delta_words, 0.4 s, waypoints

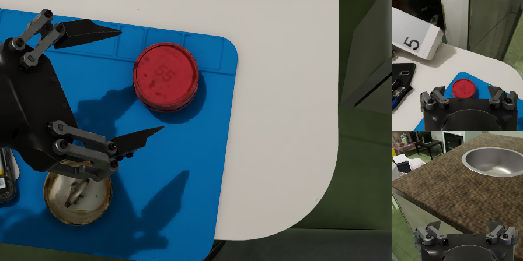R 632 479 117, -30 59 75, 93 0 38, 90. L -52 640 123, 67 69 29, 41 -1 -91, 82. Camera 715, -1 99 13, 100 1 0

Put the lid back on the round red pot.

L left 19 up 28 near 4 tipaway 1 open 7
